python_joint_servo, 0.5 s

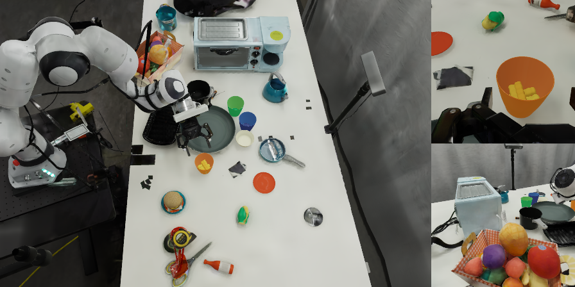R joints 5 40 -6 -109 -73 119 -35, 589 -193 93, 4 -87 -50, -100 -5 2, 88. Camera 447 -711 1207, 17 42 -89, 93 -36 1
arm.servo_j([0.088, 0.695, -0.098, -1.910, -1.279, 2.081, -0.615])
arm.gripper.move(0.088)

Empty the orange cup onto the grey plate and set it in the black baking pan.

arm.servo_j([0.051, 0.769, -0.125, -1.855, -1.311, 2.133, -0.592])
